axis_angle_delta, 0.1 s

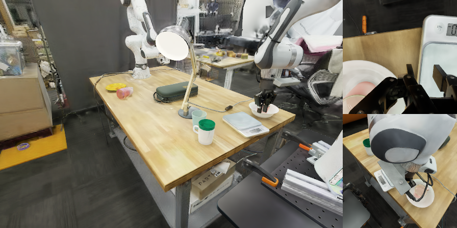R 382 -273 85, -10 11 -99, 20 98 9, 34. Camera 11 560 508, 72 -50 -49, -58 -82 -2

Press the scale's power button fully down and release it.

position: -1.9 2.8 0.6; rotation: 0.13 0.21 -0.97 6.6; gripper: 0.0
